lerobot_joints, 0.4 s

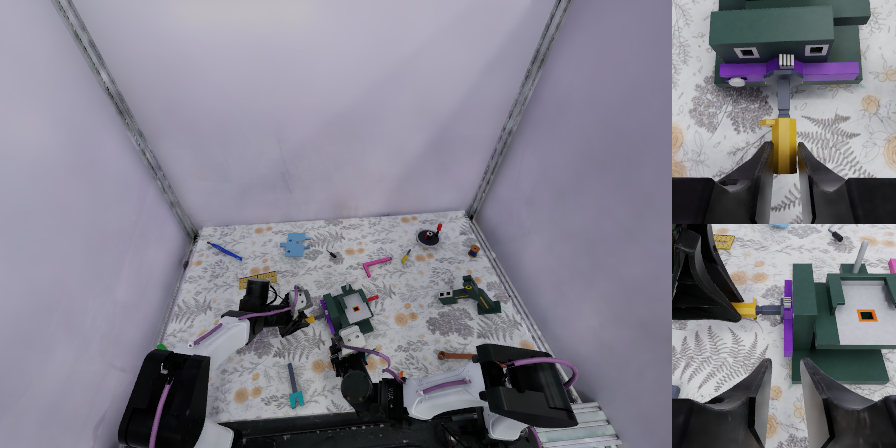R joints 78 96 38 41 62 13, 218 35 127, 95 27 -13, 28 -96 1, 24. L joints -14 89 43 -5 48 46, 308 122 68, 24 -82 -53, -97 -25 -6, 18. Camera -95 53 879, 70 -5 -72, -9 -100 -2
{"right_j1.pos": 77.8, "right_j2.pos": 95.6, "right_j3.pos": 38.4, "right_j4.pos": 41.3, "right_j5.pos": 61.5, "right_j6.pos": 13.5, "right_grip.pos": 27, "left_j1.pos": -14.0, "left_j2.pos": 89.0, "left_j3.pos": 43.3, "left_j4.pos": -5.3, "left_j5.pos": 47.6, "left_j6.pos": 45.9, "left_grip.pos": 20}

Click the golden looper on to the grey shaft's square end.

{"right_j1.pos": 77.8, "right_j2.pos": 95.6, "right_j3.pos": 38.4, "right_j4.pos": 41.3, "right_j5.pos": 61.5, "right_j6.pos": 13.5, "right_grip.pos": 27, "left_j1.pos": -14.2, "left_j2.pos": 89.4, "left_j3.pos": 43.0, "left_j4.pos": -3.9, "left_j5.pos": 47.6, "left_j6.pos": 45.7, "left_grip.pos": 0}
